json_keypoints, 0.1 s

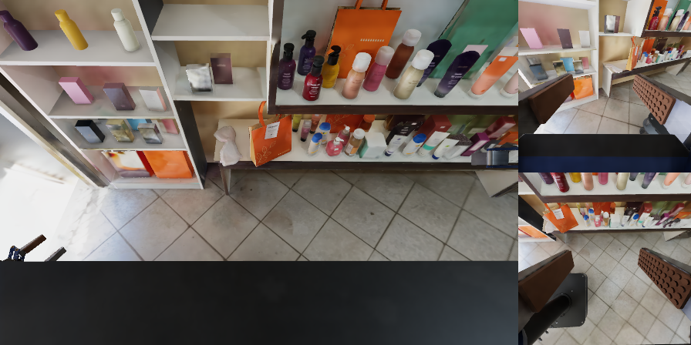R 283 -443 669, 55 -3 -84, -1 -100 3, 75. L 227 581 329, 86 -42 -27, -43 -90 4, 75. Base. Camera 21 -1 1040, 53 -1 -85, 0 -100 1
{"right": {"points": [217.1, -439.2, 769.1, 283.7, -395.2, 667.6, 282.3, -490.5, 670.2]}, "left": {"points": [123.3, 632.1, 362.1, 206.4, 538.3, 331.3, 247.3, 624.0, 327.4]}, "base": [0.0, 0.0, 0.000]}

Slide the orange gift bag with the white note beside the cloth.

{"right": {"points": [217.2, -439.1, 750.7, 283.7, -395.2, 649.1, 282.2, -490.5, 651.7]}, "left": {"points": [110.7, 624.4, 342.8, 191.5, 527.6, 315.0, 234.6, 612.1, 308.6]}}
